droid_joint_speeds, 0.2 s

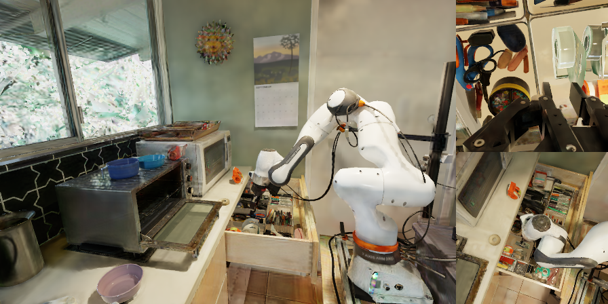R joints 87 -37 -126 -131 -51 157 1, 477 -292 164, 24 2 -97, 4 100 3, 28. Camera 198 756 737, 35 -91 -22, -93 -35 -4

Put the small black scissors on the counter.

[0.29, -0.09, -0.32, 0.43, 0.35, -0.20, 0.95, 0.53]
